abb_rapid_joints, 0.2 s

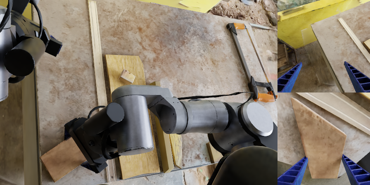R joints -92 -19 76 -107 -83 80 59, 187 94 15, -6 6 -100, -65 -76 -1, 78. L joints -27 115 -27 -140 53 42 18, 408 303 157, 71 -6 -71, -8 -100 -1, 103. Camera 70 238 706, 42 -36 -83, 16 -88 46
T_ROB_R: MoveAbsJ [-91.6,-18.9,75.7,-106.5,-83.4,80.2,58.8], vmax, fine, tool0;
T_ROB_R: g_MoveTo 77.6;
T_ROB_L: MoveAbsJ [-27.1,114.5,-26.9,-140.0,53.4,42.1,17.7], vmax, fine, tool0;
T_ROB_L: g_MoveTo 102.9;

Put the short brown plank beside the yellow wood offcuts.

T_ROB_R: g_MoveTo 36.0;
T_ROB_L: g_MoveTo 103.1;
